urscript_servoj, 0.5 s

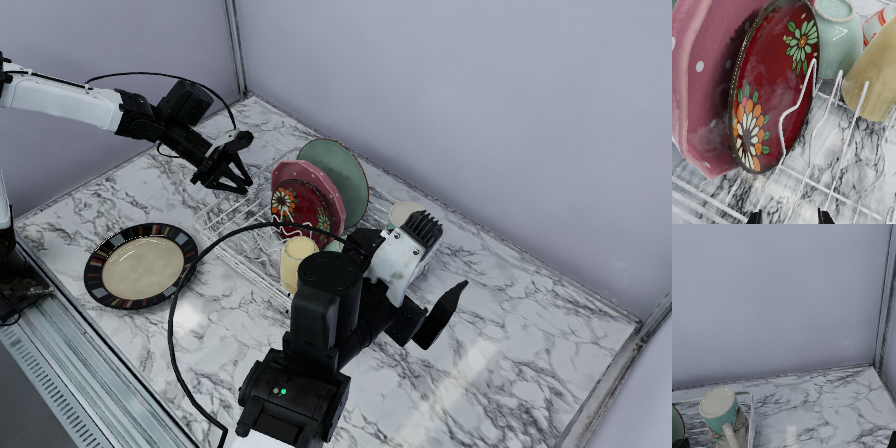R joints 21 52 57 -13 21 12, 324 -338 381, 99 1 -14, -1 -99 -16, 93. L joints -22 106 72 -12 33 21, 412 138 142, 35 -72 -60, -86 -51 11, 28. Camera -30 -529 865, 50 46 -73, 68 -73 0
servoj([0.3674, 0.9147, 0.9984, -0.2350, 0.3668, 0.2124]) # right
rq_move(0) # right
servoj([-0.3873, 1.8512, 1.2609, -0.2080, 0.5723, 0.3607]) # left
rq_move(179) # left

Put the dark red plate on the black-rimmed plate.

servoj([-0.4203, 1.9145, 1.2929, 0.0014, 0.4483, 0.3746]) # left
rq_move(180) # left
